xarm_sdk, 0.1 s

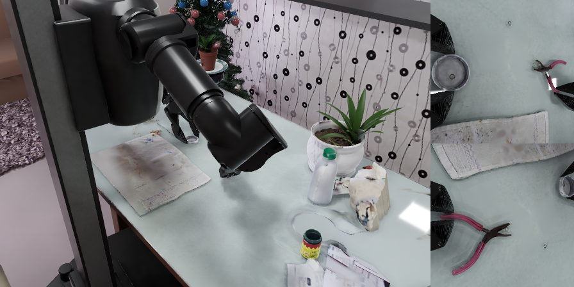R 271 -147 16, 19 56 -81, 94 -33 0, 9. L 294 126 12, 5 -70 -71, -100 -8 0, 48. Camera -358 -986 803, 48 70 -53, 82 -57 0
right.set_servo_cartesian([270.6, -147.3, 16.5, -179.7, -36.1, 70.3])
right.set_gripper_position(83)
left.set_servo_cartesian([294.2, 125.9, 11.6, -180.0, -44.7, -85.7])
left.set_gripper_position(443)

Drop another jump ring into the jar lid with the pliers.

right.set_servo_cartesian([270.5, -147.3, 13.7, -179.5, -36.2, 70.3])
right.set_gripper_position(0)
left.set_servo_cartesian([294.2, 126.2, 11.3, -180.0, -44.7, -85.6])
left.set_gripper_position(367)
